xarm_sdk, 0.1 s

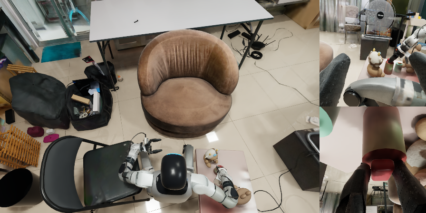R 159 -374 377, 45 -26 -86, 49 87 -1, 23. L 248 73 564, 11 -98 15, -99 -9 13, 66. Camera -171 46 1637, 56 3 -82, 5 -100 -1
right.set_servo_cartesian([158.7, -374.4, 377.2, -179.4, 31.0, 151.1])
right.set_gripper_position(262)
left.set_servo_cartesian([248.2, 73.3, 563.7, 40.9, -78.2, 54.8])
left.set_gripper_position(752)

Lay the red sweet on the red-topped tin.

right.set_servo_cartesian([157.8, -371.2, 373.9, -179.9, 30.7, 150.3])
right.set_gripper_position(455)
left.set_servo_cartesian([248.2, 73.2, 563.8, 40.9, -78.3, 54.9])
left.set_gripper_position(749)
